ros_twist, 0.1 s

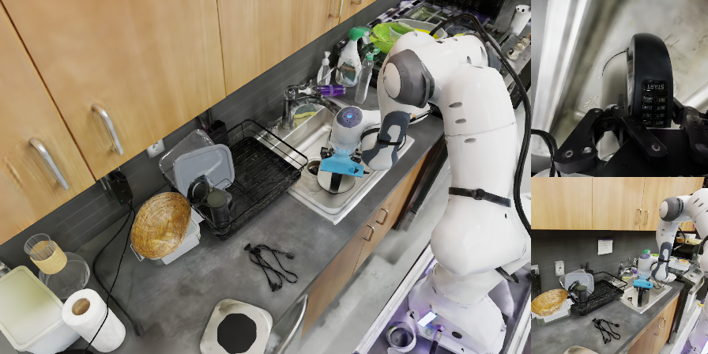R 484 -328 34, 14 -31 -94, 90 43 0, 60. Camera 86 558 1052, 42 -50 -76, -76 -64 0

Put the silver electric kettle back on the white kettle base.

twist: {linear: {x: -0.001, y: -0.003, z: 0.001}, angular: {x: 0.00, y: 0.00, z: 0.00}}
gripper: {position: 0.060}
